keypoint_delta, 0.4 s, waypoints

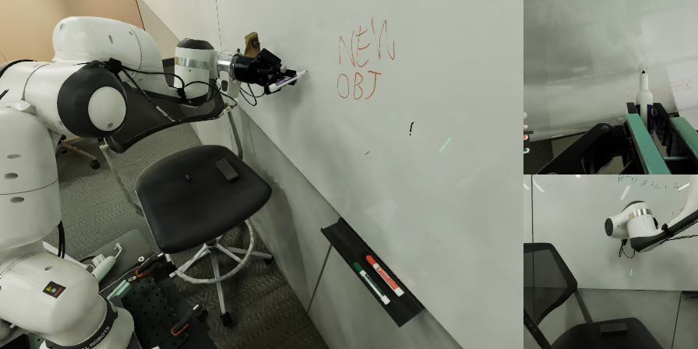R 79 330 696, 86 -7 -50, -16 -98 -15, 18. Camera 812, 0 71 70, 100 0 0

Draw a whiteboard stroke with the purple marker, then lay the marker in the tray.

R462511453487502482490539480
